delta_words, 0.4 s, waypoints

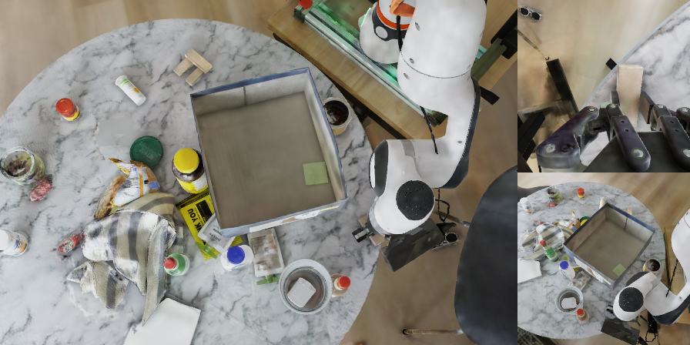R 274 1206 198, 0 100 0, -86 0 -51, 30. Camera 1223, 0 96 27, 100 0 0

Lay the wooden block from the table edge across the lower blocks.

R right 1 down 1 near 1 tipaway 0 close 30
